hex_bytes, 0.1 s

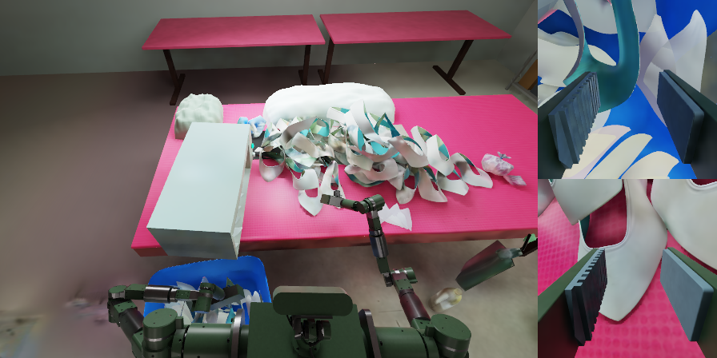R 280 1033 747, -28 70 65, 93 37 1, 37. L -171 1252 321, 26 97 4, 93 -26 26, 40. Camera 1132, -1 76 65, 100 1 0

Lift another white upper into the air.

8648898AA6868736C594D80080080080080080087D
